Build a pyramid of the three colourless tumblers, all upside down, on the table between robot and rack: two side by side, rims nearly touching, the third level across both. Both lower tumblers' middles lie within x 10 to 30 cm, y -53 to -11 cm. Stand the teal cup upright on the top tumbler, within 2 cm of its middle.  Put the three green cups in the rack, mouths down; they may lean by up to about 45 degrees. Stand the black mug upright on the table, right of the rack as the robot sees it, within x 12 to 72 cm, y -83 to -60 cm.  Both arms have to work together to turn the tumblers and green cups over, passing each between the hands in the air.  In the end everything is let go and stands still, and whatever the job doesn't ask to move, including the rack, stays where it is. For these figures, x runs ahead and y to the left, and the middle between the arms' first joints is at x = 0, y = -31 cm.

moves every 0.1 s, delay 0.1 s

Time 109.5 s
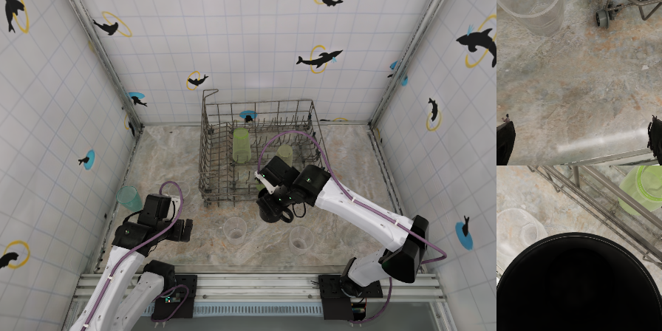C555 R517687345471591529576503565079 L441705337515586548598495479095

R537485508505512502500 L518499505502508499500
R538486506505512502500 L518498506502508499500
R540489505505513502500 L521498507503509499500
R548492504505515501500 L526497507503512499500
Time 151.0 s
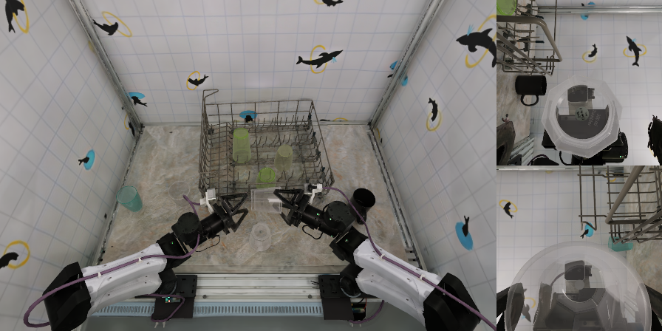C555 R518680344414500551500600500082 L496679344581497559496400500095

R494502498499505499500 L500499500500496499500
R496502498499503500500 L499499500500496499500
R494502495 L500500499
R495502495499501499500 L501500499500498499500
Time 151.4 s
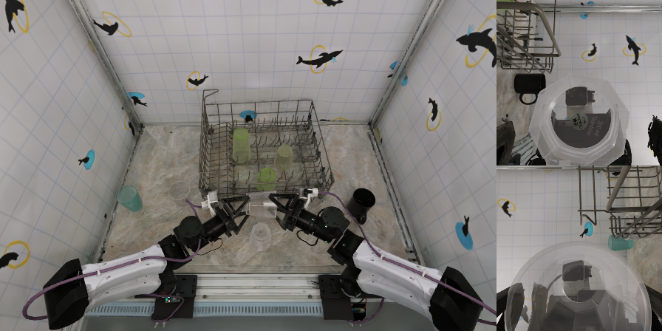C555 R515680341415500552500600500082 L497679342580497560496400500095

R497502498
R498502499499500499500 L499500501
R497501497 L500501500500499500500
R495501494500498500500 L500501499
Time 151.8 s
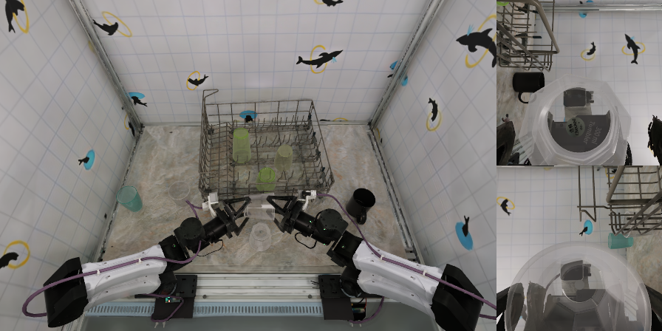C555 R513680340415500552500600500082 L498679341580496559495400500095

R494501493500497500500 L500501499
R497501497
L499501501500499500495
L498501503500498500495
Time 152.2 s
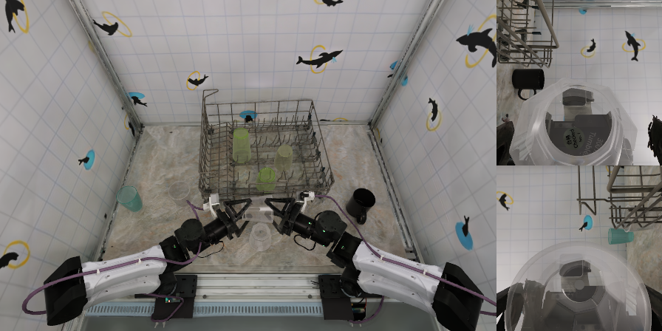C555 R512681338413501550500600500082 L499679339581496558495400500094

L498501503500498500490
L498501503500498500490
L498501503500498500490
L498501503500498500490
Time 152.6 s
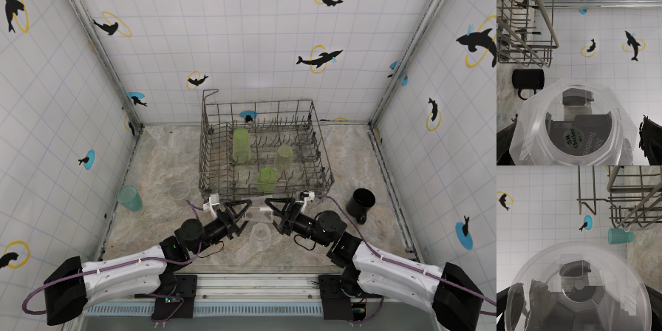C555 R512680338413500550500600500082 L499679339581496558495400500081

L498501503500498500490
R499503500 L499501502500499500490
R500505500 L499501501500499500490
R500505499 L500501501500500500495
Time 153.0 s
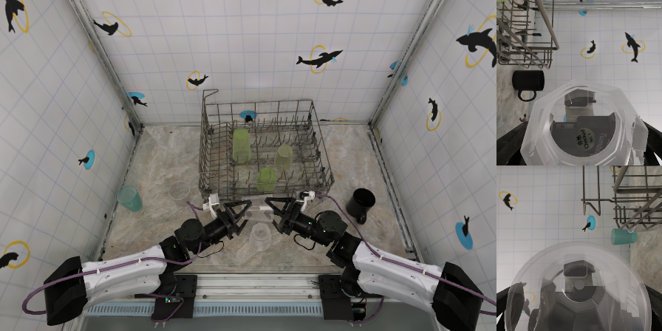C555 R512679338414499550499600501082 L498679340581496559495400500071

R500505499 L500501501500500500495
R500505500 L500501501500500500495
R500505500 L500501500500500500505
R500505500
R500505500
R500505500
R500505500
R500504500
R500504500
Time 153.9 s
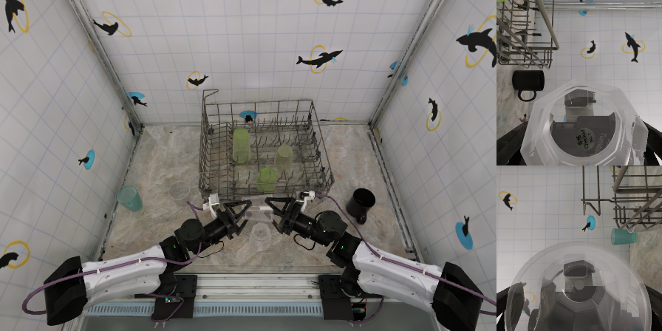C555 R512679338414499550499600501082 L498679340581496559495400500071

R500504500
R500504500
R500503500
R500503500
R500503500
R500504500
R500503500
R500503500
R500503500
R500503500
R500503500
R500503500
R500503500
R500503500
R500503500
R500502500
R500502500
R500502500499500499514
R500501500500500499514
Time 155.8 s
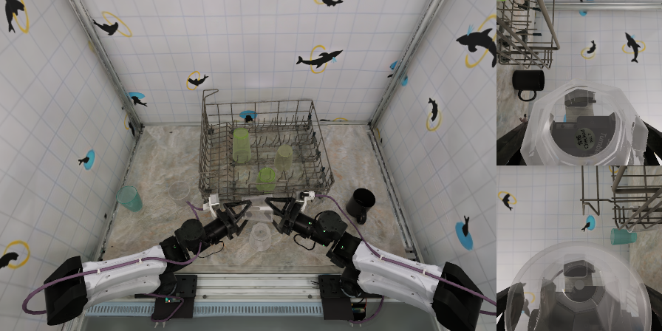C555 R512680338414500550500600500084 L498679340581496559496400500071

R500499500500500500509
R500492500502500503500 L501497500
R500491500502500503500 L501496499
R500491500502500503500 L501496499
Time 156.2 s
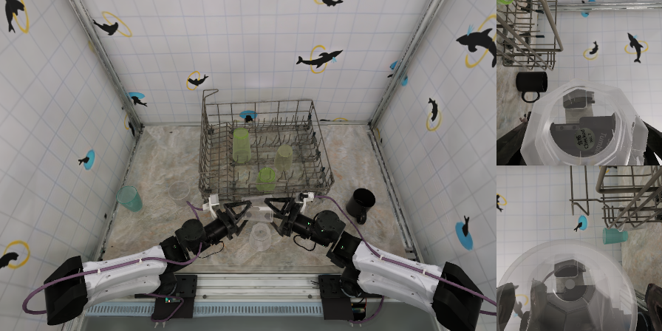C555 R512683338414504550503600497095 L498680340580497560497400499071

R506492507502497503500 L501499500498506499500
R512494513501494502500 L501503501498512501500
R521491520502501503500 L494510504497513505500
R526486519503507504500 L491517502497515510500
R522484513504508504500 L493519496497515511500
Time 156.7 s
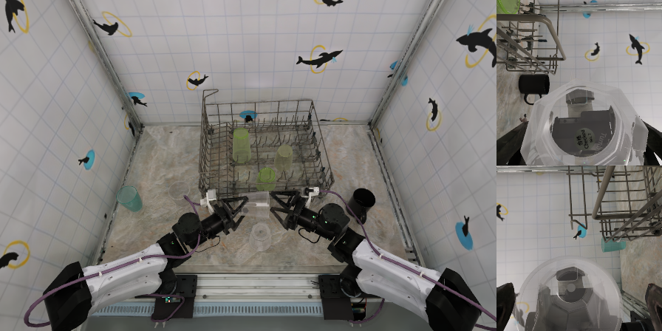C555 R518683345416504553503600496095 L495681345582499558499400500071

R501488500503505503500 L490522490499515515500
R481495491 L486522485502514518500
R475498489501501501500 L487518485503512516500
R487493498502504502500 L487516485505512518500
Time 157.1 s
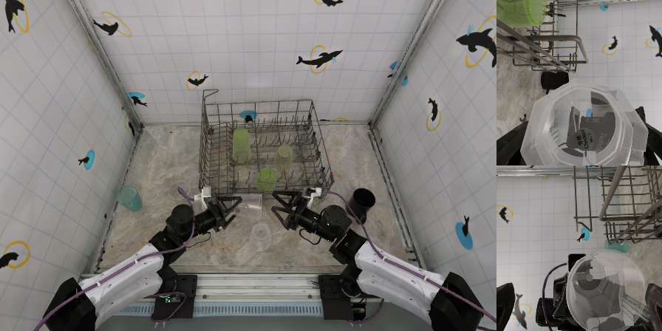C555 R516683342416504553503600497095 L489686346584509553511401500071

R500483508505506505500 L488517485506513520500
R504476508506506507500 L487515486508514522500
R503476506506504507500 L489514484510515523500
R502477505506504506500 L492514482510516524500
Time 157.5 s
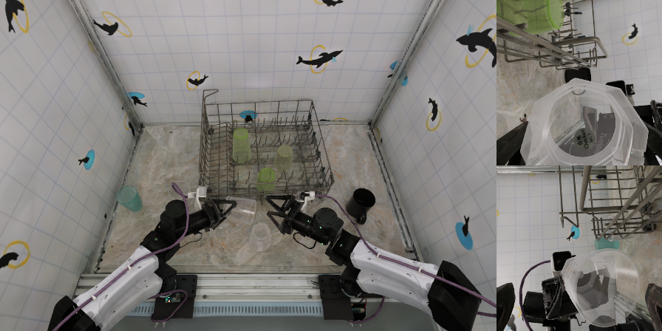C555 R514686342417508554506600494095 L485690345585520549528404491071

R502477504506503506500 L494515482510517524500
R501479504505502506500 L495515482510517524500
R500482502504501505500 L495516483510517525500
R500486501503500504500 L495517484510517525500
